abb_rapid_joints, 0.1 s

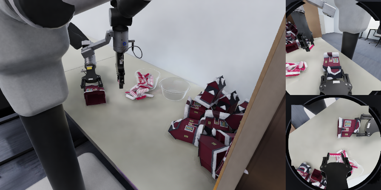R joints 106 15 -127 -107 25 18 52, 300 -18 114, -3 1 -100, 52 85 -1, 52. L joints -62 42 124 -61 -61 -54 -71, 247 137 32, -48 -80 -37, -86 52 0, 60. Camera -115 -579 522, 58 59 -56, 72 -69 2
T_ROB_R: MoveAbsJ [106.1,15.3,-126.6,-106.6,25.4,18.4,52.1], vmax, fine, tool0;
T_ROB_R: g_MoveTo 51.6;
T_ROB_L: MoveAbsJ [-62.5,42.4,123.8,-60.9,-60.9,-53.7,-70.8], vmax, fine, tool0;
T_ROB_L: g_MoveTo 60.0;

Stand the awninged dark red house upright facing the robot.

T_ROB_R: MoveAbsJ [106.2,9.9,-125.1,-105.7,22.9,13.9,53.5], vmax, fine, tool0;
T_ROB_R: g_MoveTo 40.2;
T_ROB_L: g_MoveTo 46.8;
